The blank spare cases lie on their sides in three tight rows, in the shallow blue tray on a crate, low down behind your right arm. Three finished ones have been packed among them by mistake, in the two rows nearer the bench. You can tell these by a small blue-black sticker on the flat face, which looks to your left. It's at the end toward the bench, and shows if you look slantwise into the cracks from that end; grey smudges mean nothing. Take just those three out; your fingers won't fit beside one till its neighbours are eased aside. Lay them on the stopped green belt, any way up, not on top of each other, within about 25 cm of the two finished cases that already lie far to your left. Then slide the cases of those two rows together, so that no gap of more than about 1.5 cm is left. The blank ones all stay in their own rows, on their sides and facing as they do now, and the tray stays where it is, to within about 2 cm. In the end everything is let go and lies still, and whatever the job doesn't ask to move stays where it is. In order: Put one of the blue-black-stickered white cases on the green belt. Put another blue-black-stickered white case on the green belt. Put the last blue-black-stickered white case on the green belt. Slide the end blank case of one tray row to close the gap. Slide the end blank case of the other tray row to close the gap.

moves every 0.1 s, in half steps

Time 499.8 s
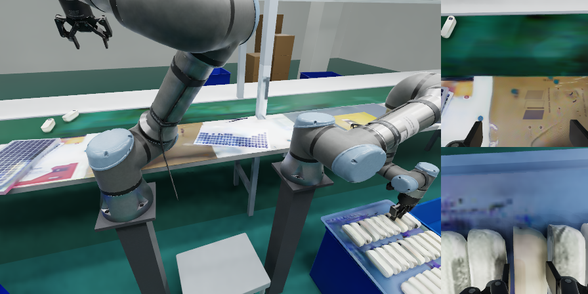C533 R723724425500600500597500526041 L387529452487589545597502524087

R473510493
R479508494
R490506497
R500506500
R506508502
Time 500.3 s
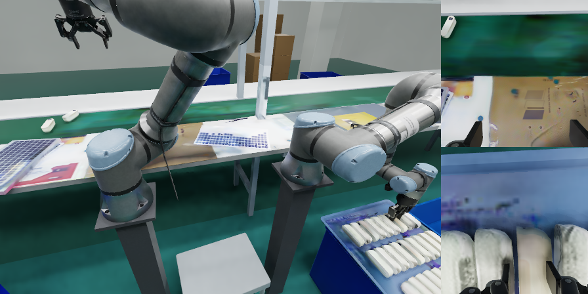C533 R721724425500600500597500526042 L387529452487589545597502524087

R510508503
R509510504
R504514501
R498516499
R494516498
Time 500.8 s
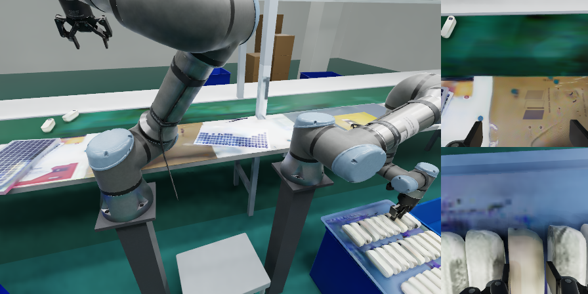C533 R723724425500600500597499526042 L387529452487589545597502524087

R492516498
R492516498
R492516498
R492516498
R493520496
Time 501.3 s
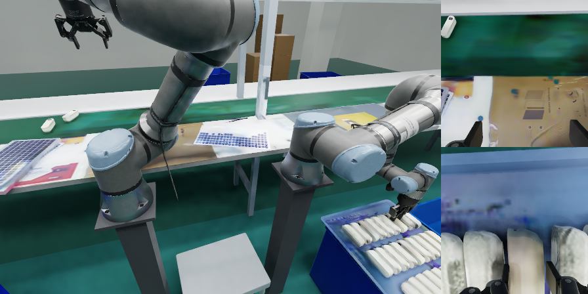C533 R723725426500600500597500526042 L387529452487589545597502524087

R493526496
R493528496
R492528498
R492524498
R490518497
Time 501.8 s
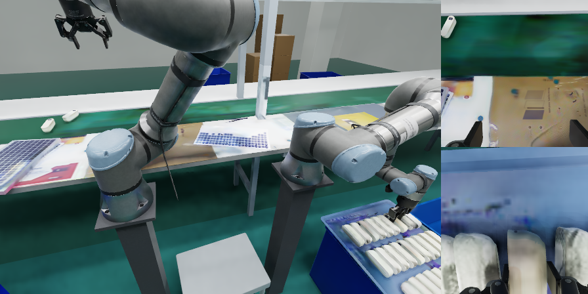C533 R723728425500600500597500526042 L387529452487589545597502524087

R490514497
R490510497
R492508498499500502460
R492506498499500502460
R492502498499500502460
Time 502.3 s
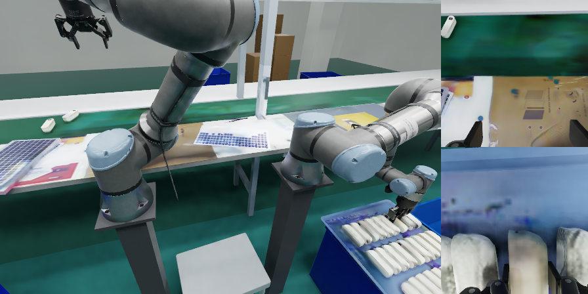C533 R723728425500600500597500526041 L387529452487589545597502524087

R492500498
R494498498499500502461
R494498498499500502461
R494498498499500502461
R494498498
R496498499
R496498499
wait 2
